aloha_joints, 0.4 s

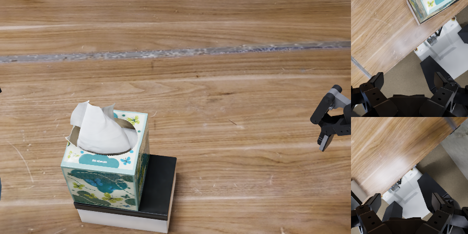R joints -205 -117 117 -88 -91 18, 318 -255 291, -4 1 -100, -68 -73 2, 85. L joints -204 -118 116 -88 -90 17, 321 255 302, -1 1 -100, -66 -75 -1, 85. Camera 5 -3 879, 56 -3 -83, -5 -100 0
[-3.560, -2.055, 2.033, -1.536, -1.565, 0.298, 1.00, -3.580, -2.039, 2.043, -1.535, -1.581, 0.318, 1.00]

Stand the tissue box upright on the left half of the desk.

[-3.514, -2.043, 2.069, -1.639, -1.633, 0.426, 1.00, -3.563, -2.093, 2.096, -1.616, -1.495, 0.134, 1.00]
